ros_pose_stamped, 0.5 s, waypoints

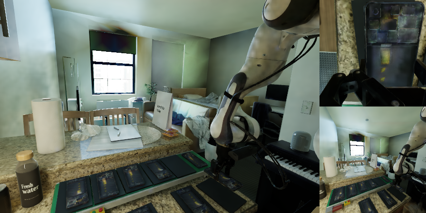R 400 -116 89, -2 0 -100, -3 100 0, 76. Camera -20 470 547, 85 -48 -20, -48 -87 4
pose: {position: {x: 0.4003, y: -0.1159, z: 0.0890}, orientation: {x: 0.015, y: -1.000, z: 0.000, w: 0.008}}
gripper: {position: 0.0758}

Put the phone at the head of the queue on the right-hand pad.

pose: {position: {x: 0.3993, y: -0.1143, z: 0.0204}, orientation: {x: 0.022, y: -1.000, z: 0.001, w: 0.000}}
gripper: {position: 0.0624}
